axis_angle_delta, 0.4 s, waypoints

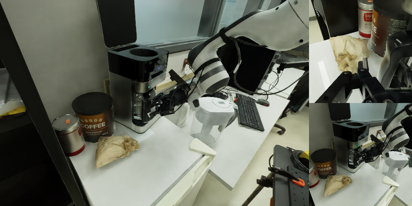R 722 112 149, 55 73 -41, 80 -61 0, 45. Camera 430 520 523, 46 -70 -55, -80 -59 8

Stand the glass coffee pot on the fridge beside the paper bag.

position: 1.2 0.0 -0.9; rotation: -0.85 0.20 -0.48 1.1; gripper: 4.5
